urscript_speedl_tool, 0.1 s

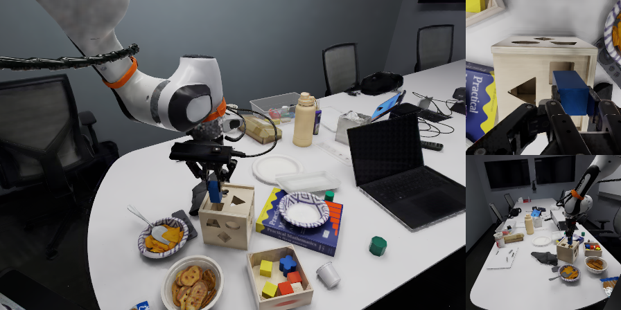R -75 439 538, 0 100 0, -98 0 21, 30. Camera 644, -3 53 85, 100 5 0

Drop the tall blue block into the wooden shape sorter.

speedl(in_tool([-0.003, -0.002, 0.001, 0.00, 0.00, 0.00]), a=5)
rq_move(255)
